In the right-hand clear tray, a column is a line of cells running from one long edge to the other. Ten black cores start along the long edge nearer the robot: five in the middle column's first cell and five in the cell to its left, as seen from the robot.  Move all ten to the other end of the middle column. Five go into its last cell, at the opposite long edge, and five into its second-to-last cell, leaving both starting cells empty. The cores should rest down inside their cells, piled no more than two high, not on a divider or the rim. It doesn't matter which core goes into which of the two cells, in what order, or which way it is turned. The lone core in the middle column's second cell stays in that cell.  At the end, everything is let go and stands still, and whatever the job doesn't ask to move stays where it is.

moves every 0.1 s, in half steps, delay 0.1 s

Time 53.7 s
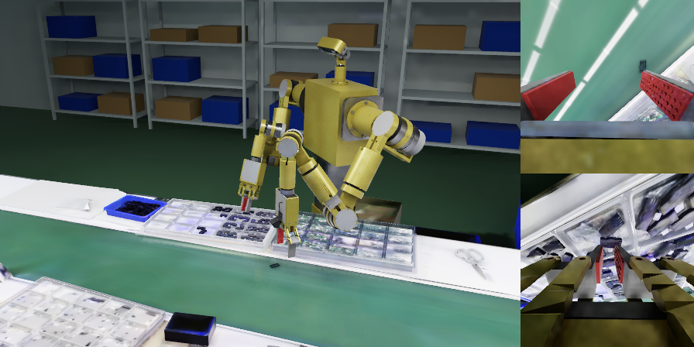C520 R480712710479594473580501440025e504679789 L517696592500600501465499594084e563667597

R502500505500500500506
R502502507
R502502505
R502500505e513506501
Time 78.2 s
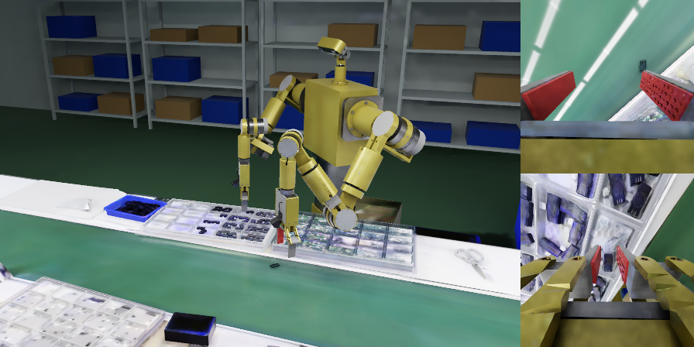C520 R479712715499600500490500600023e481657782 L517696592500600501465499594084e563667597

Re508504495
hold
hold
hold
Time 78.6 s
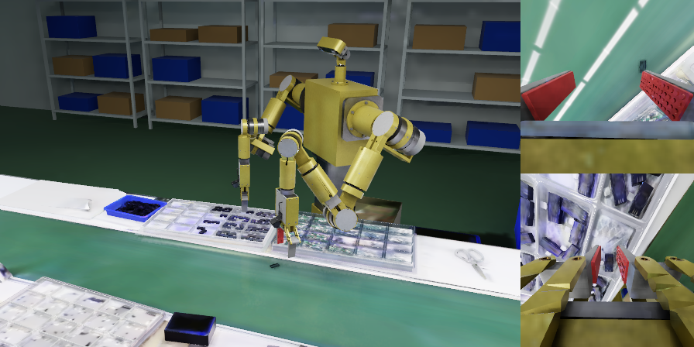C520 R479713715499600500490500600023e482658782 L517696592500600501465499594084e563667597

R499502502
R499502504
R499508502
R499514497
R500514500
R499514502
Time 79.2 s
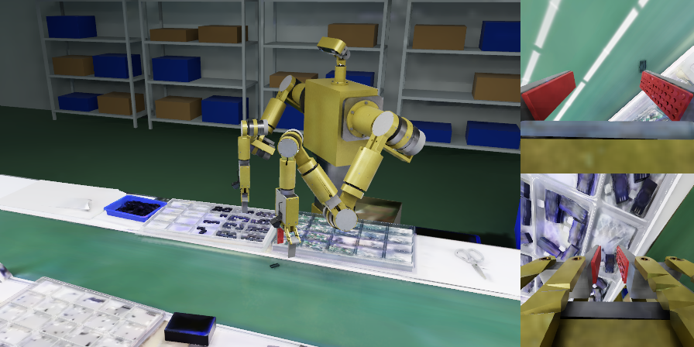C520 R479714714499600500490500600023e482658782 L517696592500600501465499594084e563667597

R500510500501500498488e512510496
R500502500501500498488e511506494
R503500499500500500491
hold
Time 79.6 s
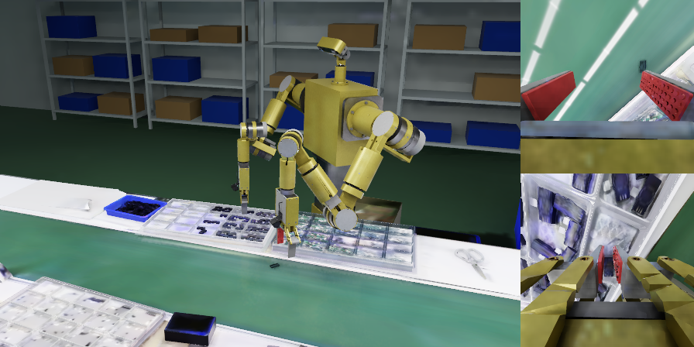C520 R479716715500600500490500600013e483660782 L517696592500600501465499594084e563667597

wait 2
R500490500
R500480500
R501450498
R501420498
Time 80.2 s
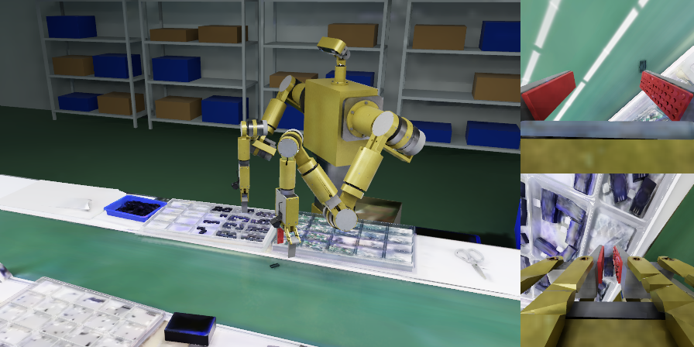C520 R479713715500600501490499600013e483659781 L517696592500600501465499594084e563667597

R500450496
R500488496
hold
hold
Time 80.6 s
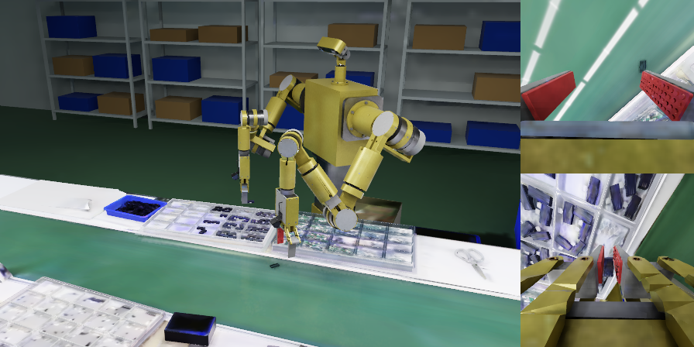C520 R479704714499600500490500599013e482654778 L517696592500600501465499594084e563667597

R496502494500498500500e498496499
R486506475497492501500e493488495
R468510454495486502500e488476491
R453512437492480503500e484464485
R437514429492476505500e480454484
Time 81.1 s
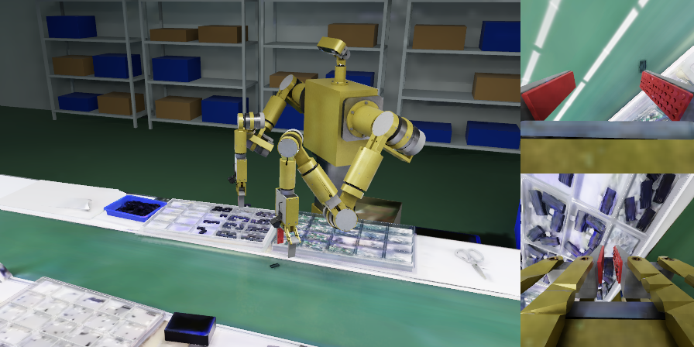C520 R474706707499600497482502598013e480651777 L517696592500600501465499594084e563667597

R422512425490474509500e479448481
R410510427489476511500e481446482
R403506435489478513500e485446484
R401502445491480514500e486450486
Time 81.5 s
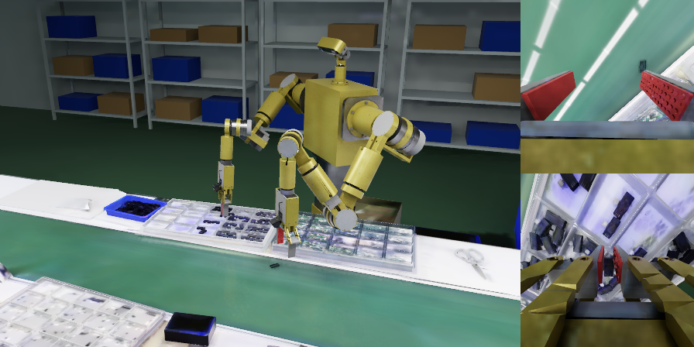C520 R457709691494599488462509592013e476640773 L517696592500600501465499594084e563667597

R412496460492482514500e490456488
R431492474493488512500e492468493
R456496487497494507500e495480496
R484498496e500492496
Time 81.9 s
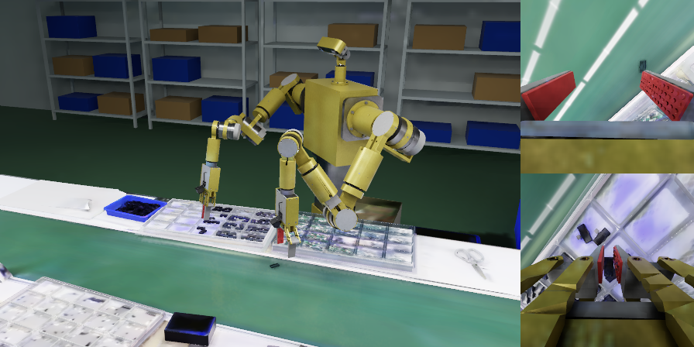C520 R440708682487597481450510586013e474632771 L517696592500600501465499594084e563667597

hold
hold
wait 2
R501506496
R502512494
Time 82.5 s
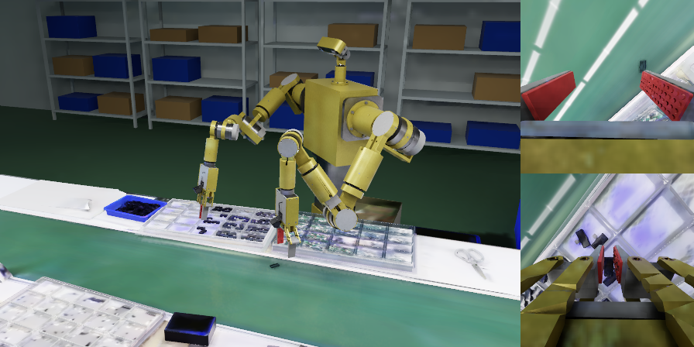C520 R439708682486597481450510586013e474631770 L517696592500600501465499594084e563667597

R501520498
R500526500
R500518500
R500510500
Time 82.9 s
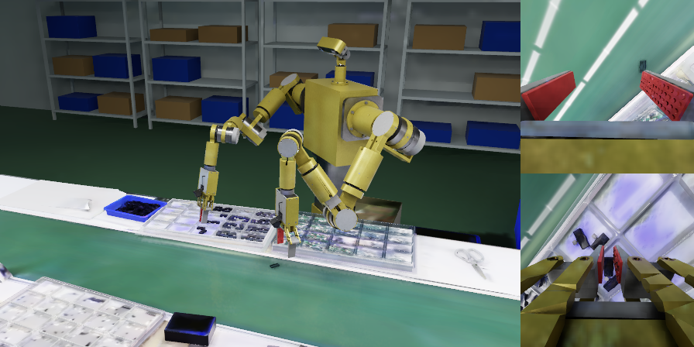C520 R439712681486597481450510586013e475633770 L517696592500600501465499594084e563667597

R500504500500500500508e508512497
R502500501500500500508e508512497
R503500499499500497507
hold
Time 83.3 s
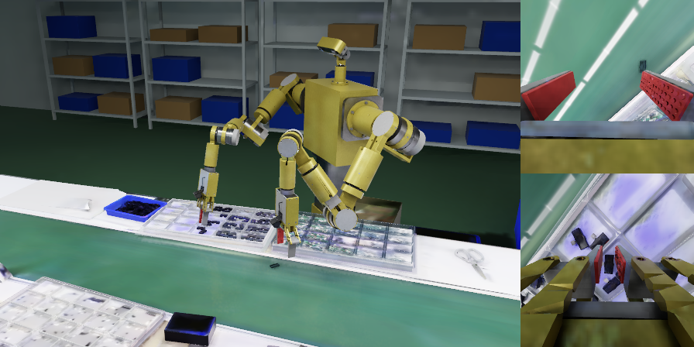C520 R439713681486597481450510586019e476634769 L517696592500600501465499594084e563667597

hold
hold
hold
R499492504
R498482506
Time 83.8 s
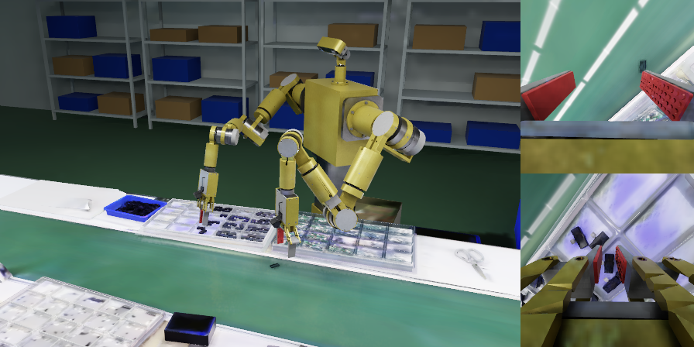C520 R440713681487597481450510586019e476634769 L517696592500600501465499594084e563667597

R500464500500500500508
R501452496500500500508
R501448496500500500506
R501448498
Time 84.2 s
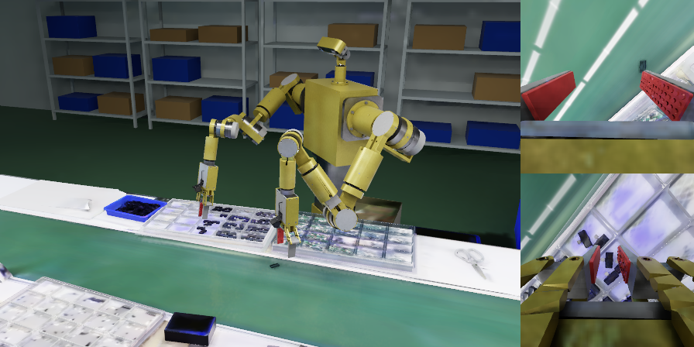C520 R439705682487597481450510586025e475631769 L517696592500600501465499594084e563667597

R499470497
R499492497
hold
hold
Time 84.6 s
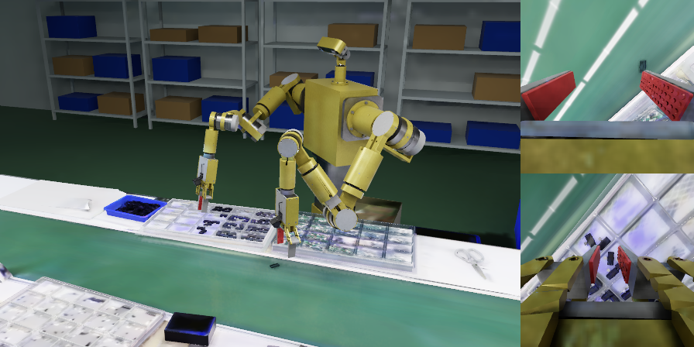C520 R439699681486597481450510586026e475628769 L517696592500600501465499594084e563667597

R501504503499500502500e500510504
R505514510502498505500e503526508
R507528520505496510500e510544508
R513538528508496514500e517564513
R520538531506496517500e526578516
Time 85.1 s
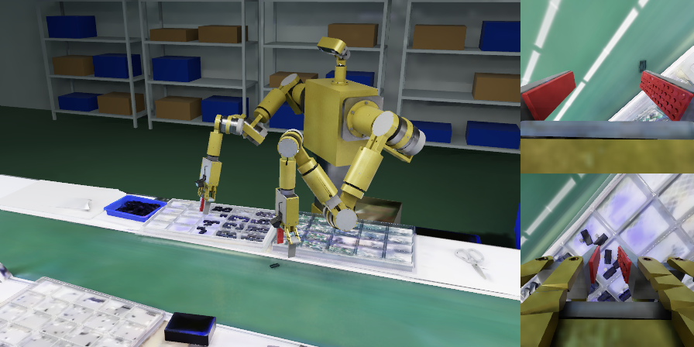C520 R440703684481597483448505585026e476635771 L517696592500600501465499594084e563667597

R524536537504500519500e534590524
R530530544502502518500e542594529
R536522546497506518500e552596533
R536512552494510517500e559592535
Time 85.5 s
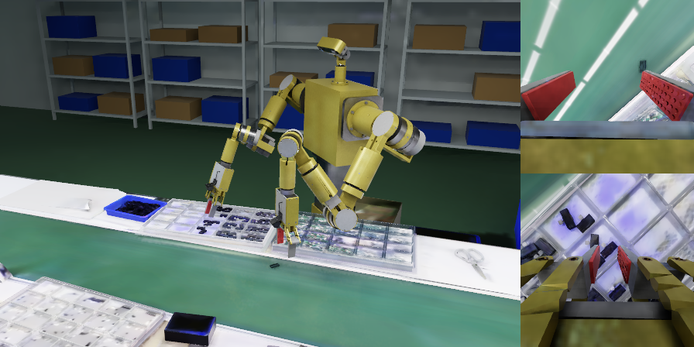C520 R445709693466593485448495586026e484654775 L517696592500600501465499594084e563667597

R541506556491514512500e563586537
R541500561490518509500e566574536
R534496562489518506500e560562534
R532496555490516505500e552550531
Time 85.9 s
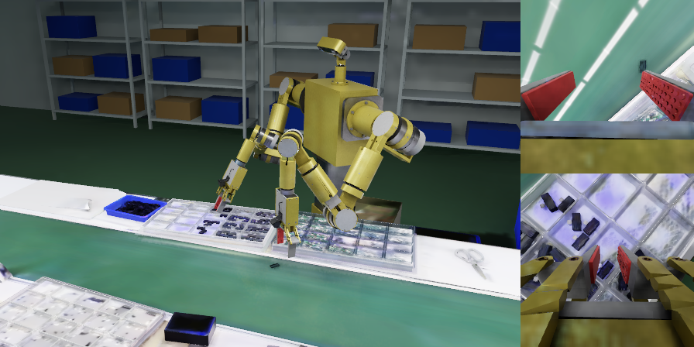C520 R452708706455588484459496591026e497671782 L517696592500600501465499594084e563667597

R523500547493514502500e541534522
R517502528496508499500e525520512
R505500510e507506503
hold
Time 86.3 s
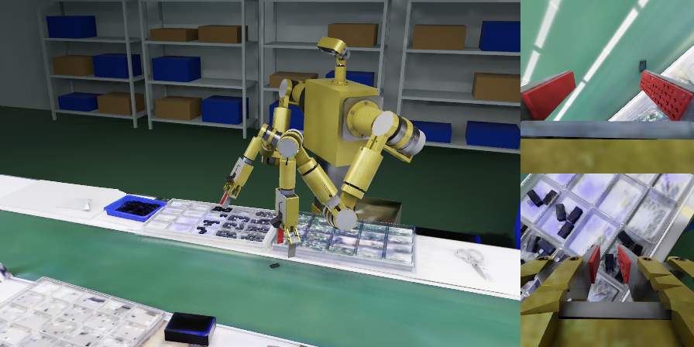C520 R457708714453587484467500594026e504678787 L517696592500600501465499594084e563667597

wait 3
R501502498
R501504498
R500506500
R500506500
R500506500
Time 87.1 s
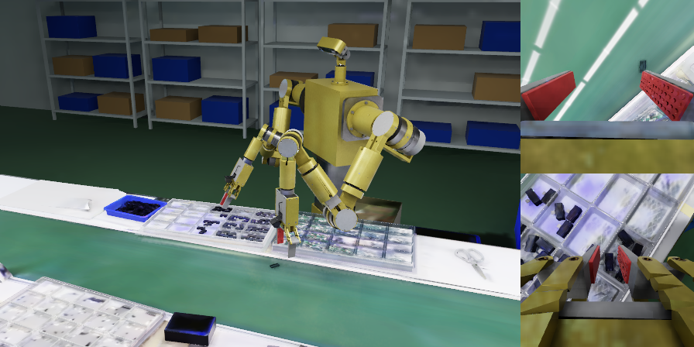C520 R457709714453587484468500595026e504678787 L517696592500600501465499594084e563667597

R501504498
R501504498
R501506498
R499504497
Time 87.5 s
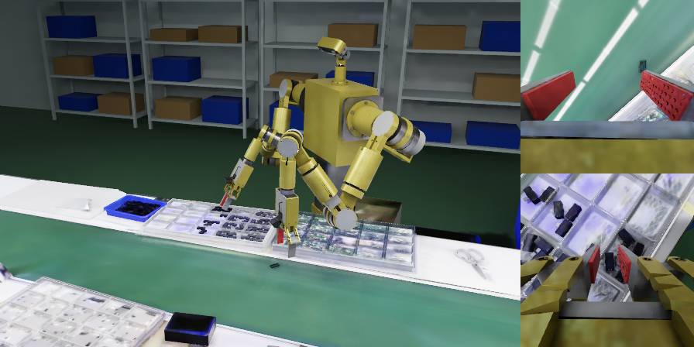C520 R457710714453587484468500595026e505678787 L517696592500600501465499594084e563667597

R498502499
hold
hold
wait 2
R501508503500502500474
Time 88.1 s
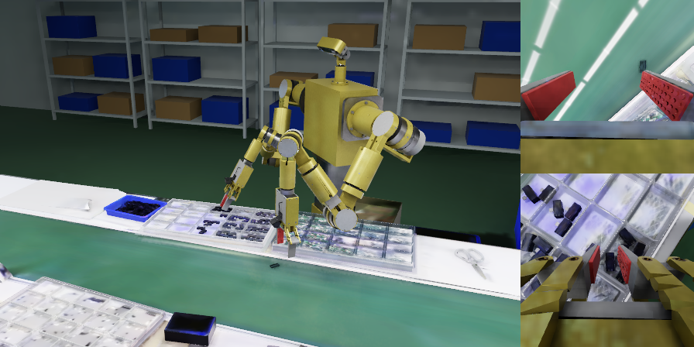C520 R457710714453587484467499595026e505678788 L517696592500600501465499594084e563667597

R504514506500502500474
R502514505500500500485
R501514503
R500508500
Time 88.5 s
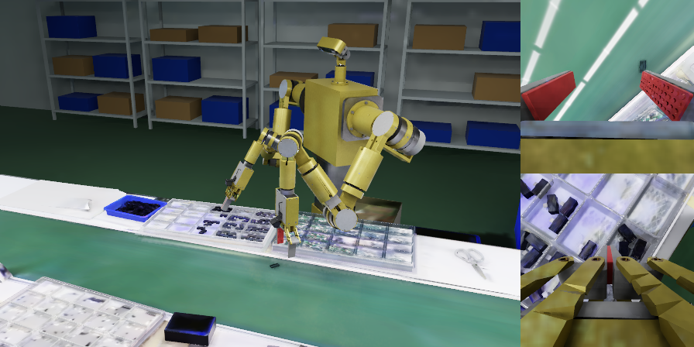C520 R457713715453587485468500595000e505679789 L517696592500600501465499594084e563667597

hold
R504500500
R509498499e515504495
R509498499e517504494
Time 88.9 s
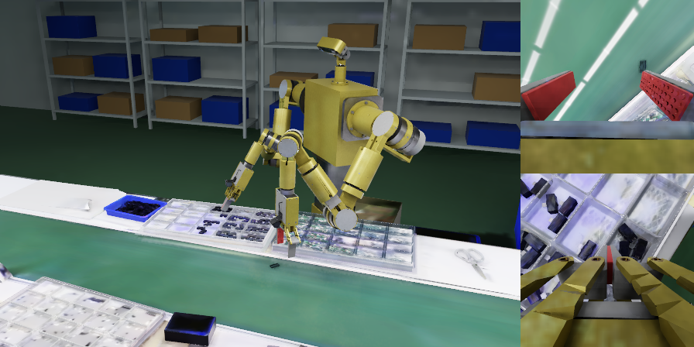C520 R457713714452586484468500595000e506680789 L517696592500600501465499594084e563667597

R508500497
R503492499
R500482500
R489488506
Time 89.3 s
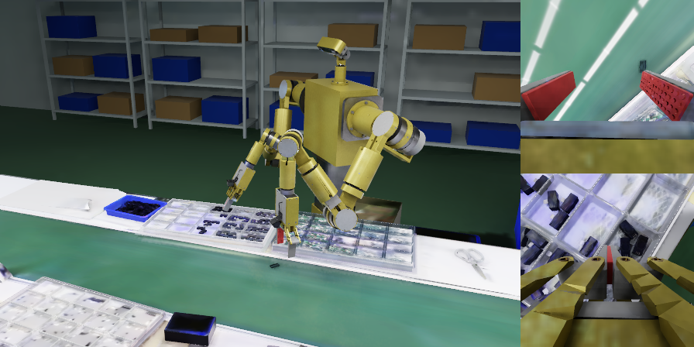C520 R459713714453587485469499595000e508680789 L517696592500600501465499594084e563667597

R480498512
R477500515
R476500517
R479500516
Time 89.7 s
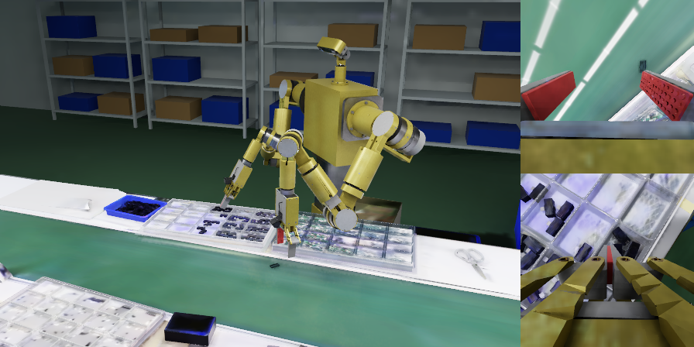C520 R455711717453587485468500595000e506680790 L517696592500600501465499594084e563667597

R482500514
R486500510
R495504502
R502508501
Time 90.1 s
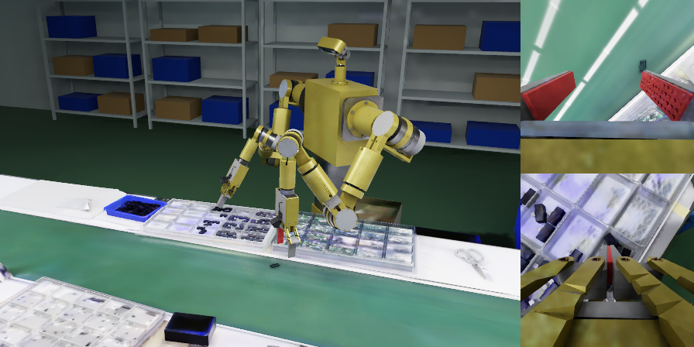C520 R452711719453587485468500595000e504680792 L517696592500600501465499594084e563667597

R502512501
R499512502
R499508502
hold
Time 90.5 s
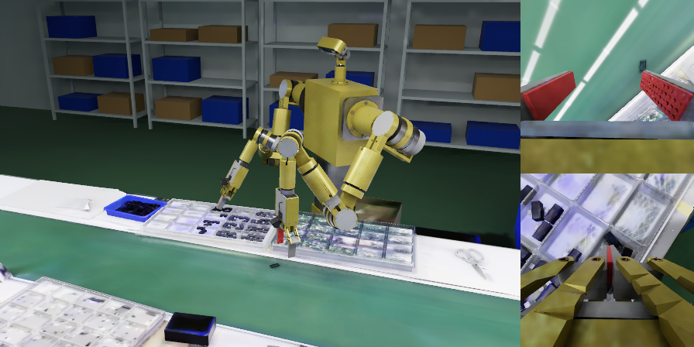C520 R451713719453587484468500595000e505680792 L517696592500600501465499594084e563667597

R504500500500514500500
R507500498500528500500
R506498496500528500500
R505496493500528500500
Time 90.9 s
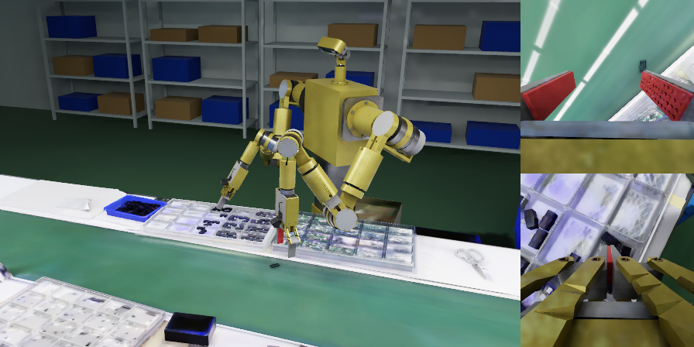C520 R451713719450586491481500598000e507679788 L517696592500600501465499594084e563667597

R504498495500530500500
R506500496500530500500
R503492497500516500500e487484482
R501484496e475488497
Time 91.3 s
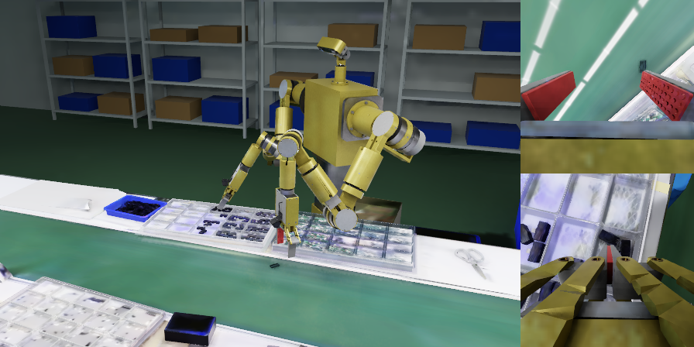C520 R453713719450587502503500600000e510676780 L517696592500600501465499594084e563667597

R496488499500498500521
R494496500500500500521
R494498500500500500518
R494498498
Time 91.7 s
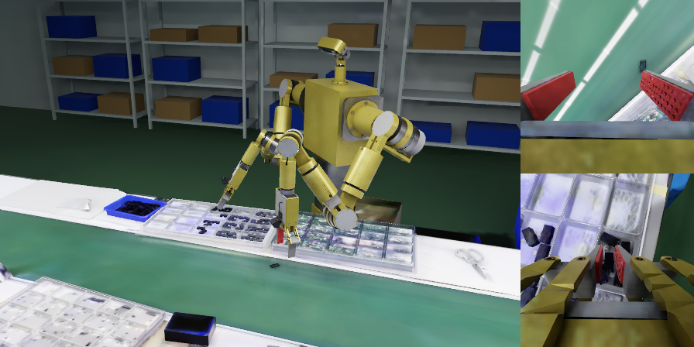C520 R452711718450587502503500600018e507675780 L517696592500600501465499594084e563667597

R496498499e481494506
R496498499e478494507
R494498500
R496498500
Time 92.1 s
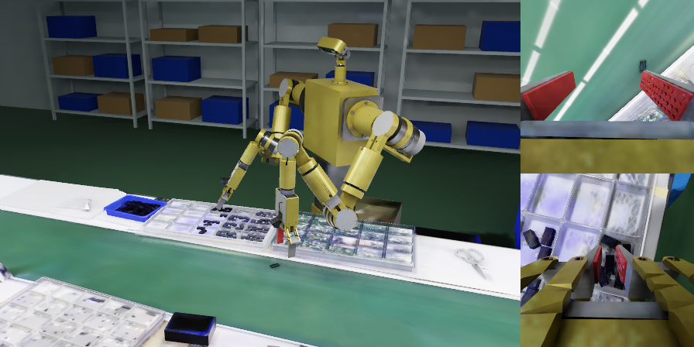C520 R451711718450587501503500600020e504674780 L517696592500600501465499594084e563667597

R496498500
R497494501
R501490503
R501494503e489496502
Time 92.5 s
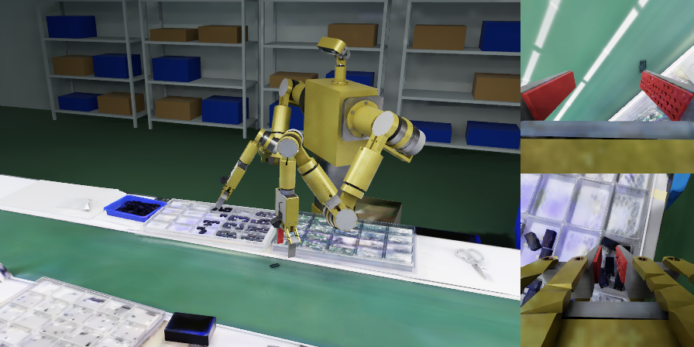C520 R451710718450587502503500600020e503673780 L517696592500600501465499594084e563667597

Re488496504
hold
hold
hold
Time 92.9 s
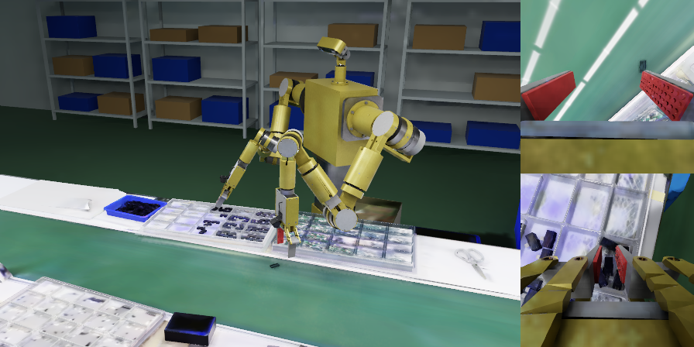C520 R451709719450587502503500600020e502673780 L517696592500600501465499594084e563667597

R503508499
R504516500500496500500
R502516501
R499516502
R499516502
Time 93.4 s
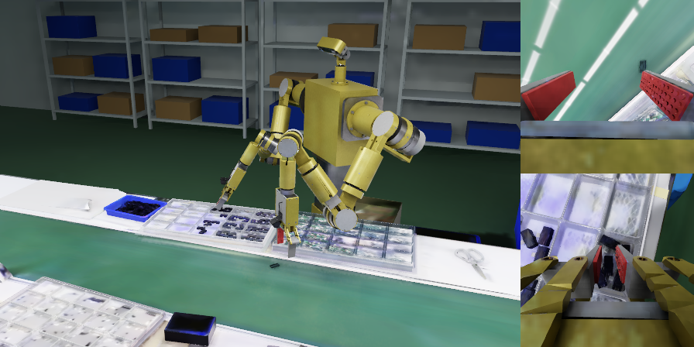C520 R451712719450587501501500600020e502674782 L517696592500600501465499594084e563667597

R500514500
R500508500500500500491
R500502500500500500491
R500500500500500500493
